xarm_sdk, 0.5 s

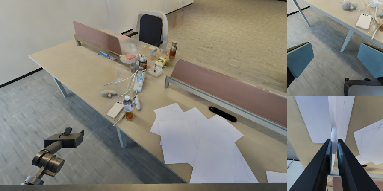R 143 -697 185, 21 -11 -97, 42 91 -1, 8. L 480 402 112, 74 1 -67, 2 -100 1, 82. Base. Camera 71 3 846, 70 -1 -71, -1 -100 1
right.set_servo_cartesian([142.8, -696.6, 185.1, -179.1, 13.7, 155.5])
right.set_gripper_position(87)
left.set_servo_cartesian([479.8, 402.1, 112.4, 179.0, -48.2, 2.0])
left.set_gripper_position(850)
base.move(0.0, 0.0, 0.0)

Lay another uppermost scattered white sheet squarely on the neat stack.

right.set_servo_cartesian([114.4, -775.4, 115.9, -179.1, 14.2, 156.2])
right.set_gripper_position(0)
left.set_servo_cartesian([479.9, 402.1, 112.5, 179.0, -48.2, 2.0])
